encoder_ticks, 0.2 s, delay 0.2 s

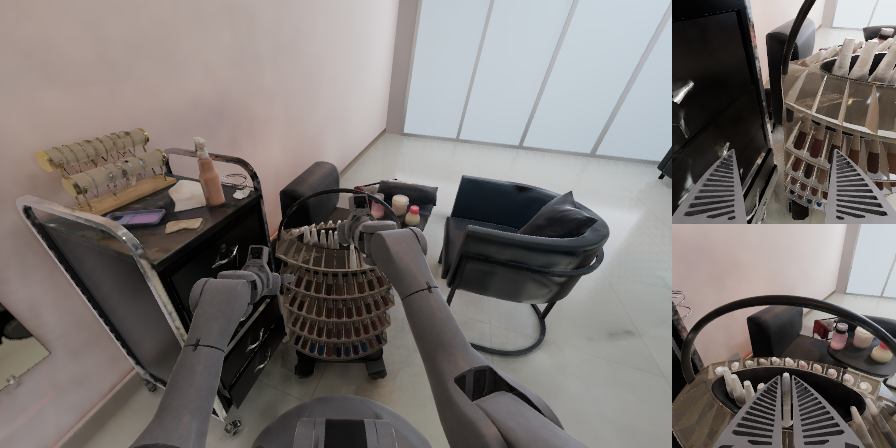R joints -52 9 -17 -94 4 -51 -12, 605 -3 834, 87 17 -47, 19 -98 -1, 11. L joints 67 0 0 -103 1 55 1, 516 231 690, 77 2 -64, 1 -100 -1, 119. Base. Camera -115 23 1314, 83 1 -55, 1 -100 1
1460,2152,1850,980,2089,1464,1917,11,2810,2043,2051,876,2056,2679,2058,119,0,0,2048

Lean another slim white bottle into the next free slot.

1568,2203,1896,1049,2182,1259,1831,4,2810,2043,2051,876,2056,2679,2058,119,0,0,2048
